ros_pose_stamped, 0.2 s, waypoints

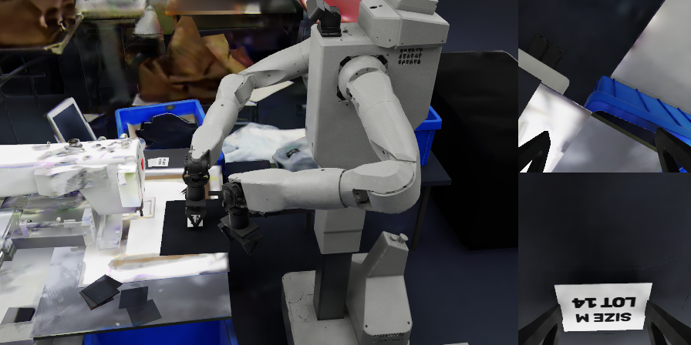R 558 193 407, 8 1 -100, -1 100 1, 66. L 416 421 473, -4 -3 -100, -57 82 0, 84. Base. Head -8 55. Camera 481 1592 1540, -8 -82 -56, -99 10 0
right_pose: {position: {x: 0.5578, y: 0.1928, z: 0.4068}, orientation: {x: -0.003, y: 0.999, z: 0.007, w: 0.039}}
right_gripper: {position: 0.0659}
left_pose: {position: {x: 0.4161, y: 0.4206, z: 0.4733}, orientation: {x: 0.299, y: -0.954, z: 0.008, w: 0.023}}
left_gripper: {position: 0.0840}
base: {forward: 0.0000, left: 0.0000, turn_left: 0.000}
head: {pan: -0.140, tilt: 0.965}

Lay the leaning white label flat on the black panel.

right_pose: {position: {x: 0.5579, y: 0.1923, z: 0.4006}, orientation: {x: -0.003, y: 0.999, z: 0.007, w: 0.040}}
right_gripper: {position: 0.0596}
left_pose: {position: {x: 0.4162, y: 0.4206, z: 0.4733}, orientation: {x: 0.299, y: -0.954, z: 0.008, w: 0.023}}
left_gripper: {position: 0.0853}
base: {forward: -0.0001, left: 0.0000, turn_left: -0.001}
